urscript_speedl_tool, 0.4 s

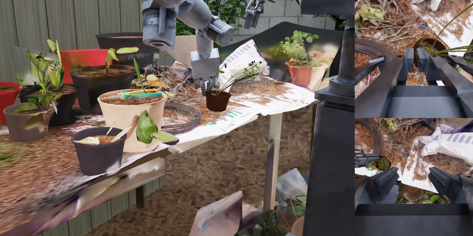R 284 98 1505, -22 97 12, 46 0 89, 62. L 105 318 1336, 9 75 66, 99 -13 2, 7. Camera 399, 0 30 95, 100 0 0

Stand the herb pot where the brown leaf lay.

speedl(in_tool([0.000, 0.000, 0.000, 0.00, 0.00, 0.00]), a=5) # right
rq_move(37) # right
speedl(in_tool([0.007, 0.002, 0.002, 0.00, 0.00, 0.00]), a=5) # left
rq_move(255) # left
